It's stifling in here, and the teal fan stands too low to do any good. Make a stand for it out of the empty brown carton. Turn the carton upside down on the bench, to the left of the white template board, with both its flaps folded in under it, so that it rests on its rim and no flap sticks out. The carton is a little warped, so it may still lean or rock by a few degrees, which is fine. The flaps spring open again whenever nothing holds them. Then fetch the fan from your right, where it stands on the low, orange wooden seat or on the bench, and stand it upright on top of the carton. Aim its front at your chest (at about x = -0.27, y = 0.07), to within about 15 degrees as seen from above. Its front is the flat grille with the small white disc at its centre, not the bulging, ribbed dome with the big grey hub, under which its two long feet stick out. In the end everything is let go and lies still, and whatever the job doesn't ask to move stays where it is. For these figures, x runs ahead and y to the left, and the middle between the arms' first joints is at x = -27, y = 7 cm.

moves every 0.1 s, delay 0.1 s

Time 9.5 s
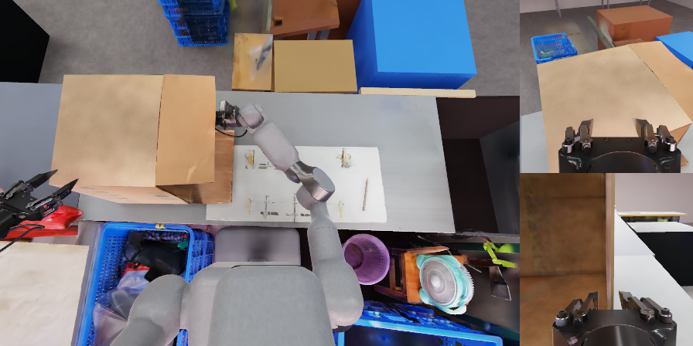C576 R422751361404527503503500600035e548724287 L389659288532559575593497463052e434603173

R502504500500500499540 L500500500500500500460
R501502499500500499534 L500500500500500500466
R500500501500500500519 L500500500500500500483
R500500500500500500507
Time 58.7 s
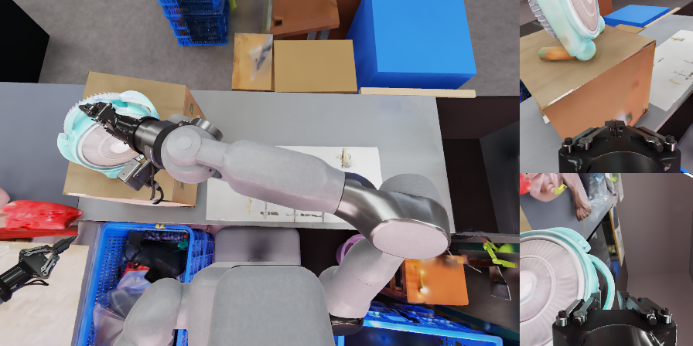C576 R411633316415530543478405522024e564608260 L377697253550557565572515432000e406644143

R525493484
R527490482
R528490482
R525491483
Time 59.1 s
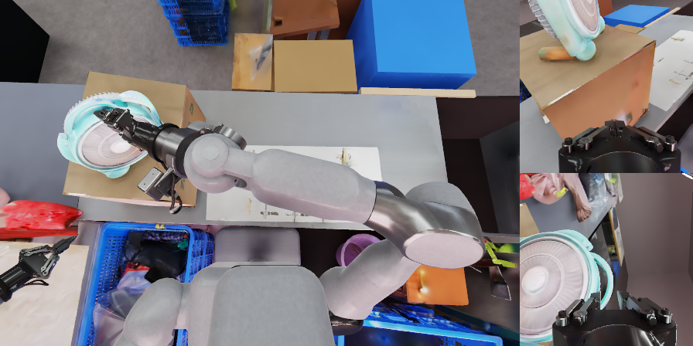C576 R422630310415530543478405522024e574608257 L377697253550557565572515432000e406644143

R522492486
R515495489e516505496
R510496493e510504499
R503499496
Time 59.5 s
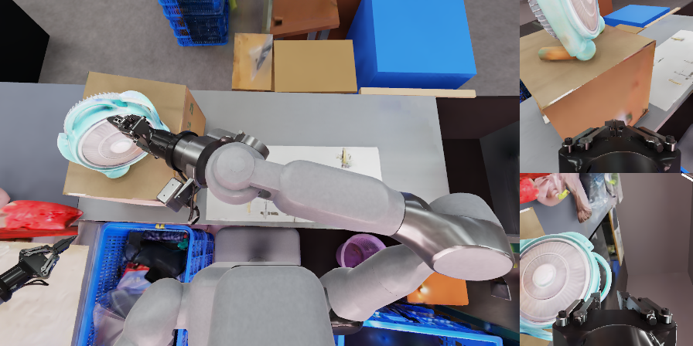C576 R430626306415530543478405522024e583609253 L377697253550557565572515432000e406644143

hold
hold
hold
hold
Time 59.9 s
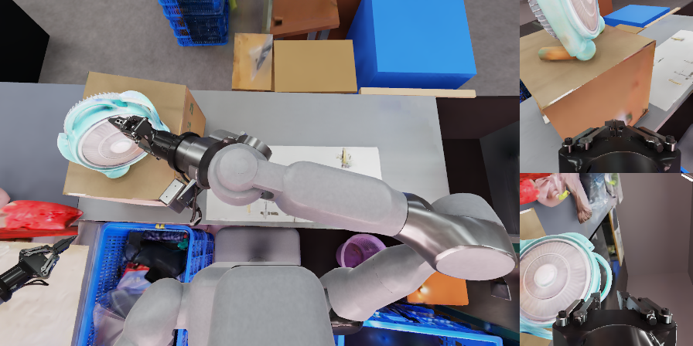C576 R431626306415530543478405522024e584610253 L377697253550557565572515432000e406644143

hold
hold
hold
hold
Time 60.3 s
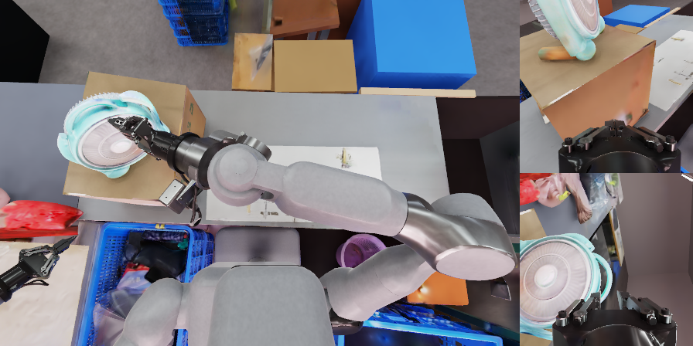C576 R431626305415530543478405522024e584610253 L377697253550557565572515432000e406644143

hold
hold
hold
hold
